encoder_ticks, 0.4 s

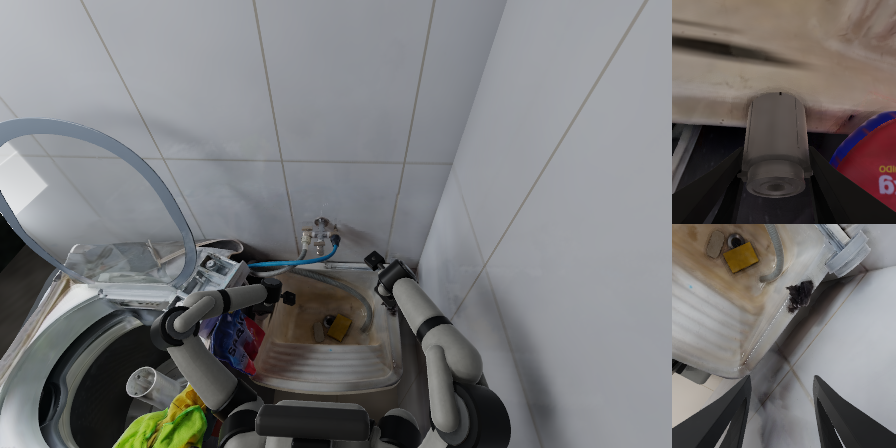R joints -149 35 -127 -97 110 48 -22, 361 -182 303, 32 -2 -95, 60 -77 22, 45. L joints 44 151 64 -124 47 56 -55, 424 261 48, -3 32 -95, -99 -12 -1, 43. Camera -91 -49 1108, 66 4 -75, 4 -100 -1
358,2450,606,943,3301,2597,1802,45,2550,3763,2771,633,2588,2680,1420,43

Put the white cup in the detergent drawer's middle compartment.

417,2410,611,980,3237,2562,1778,46,2487,3741,2752,590,2585,2645,1379,32
